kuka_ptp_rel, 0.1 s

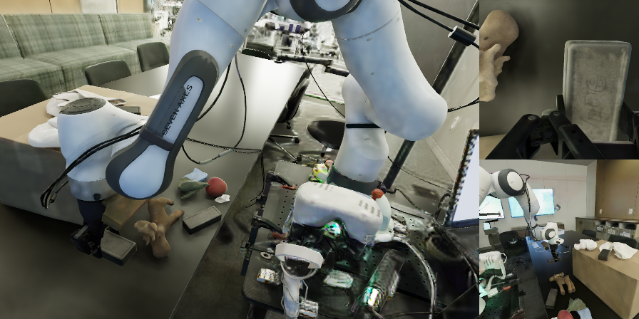R joints 31 41 1 -110 -2 152 35, 516 336 131, -1 2 -100, 2 100 2, 53. Camera 172 652 666, 18 -83 -53, -94 -30 15

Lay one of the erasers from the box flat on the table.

PTP_REL {A1 1.02, A2 3.56, A3 0.05, A4 3.88, A5 0.08, A6 -0.28, A7 1.10}
GRIP(13.3)
